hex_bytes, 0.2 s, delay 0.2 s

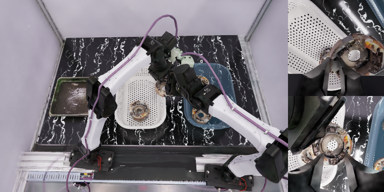R 85 747 452, -27 60 75, 96 23 16, 41. L 35 781 505, 25 95 19, 71 -4 -71, 18. Camera 973, -4 88 48, 100 4 0

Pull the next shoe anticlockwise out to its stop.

7FF8088008008008008537FF8068027ED808809FFF
